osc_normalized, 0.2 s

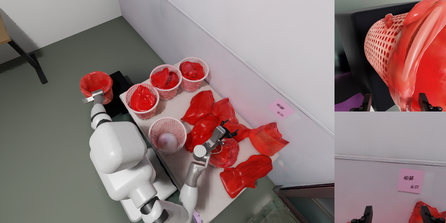R 590 -144 686, 100 5 -2, 5 -100 6, 69. L 52 825 262, 3 58 -81, 12 81 58, 70. Camera 77 -215 1576, 26 37 -89, 81 -58 0

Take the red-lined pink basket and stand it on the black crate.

[0.000, 0.000, 0.000, 0.000, 0.000, 0.000, -1.00, 0.000, -0.041, 0.065, 0.000, 0.000, 0.000, -1.00]
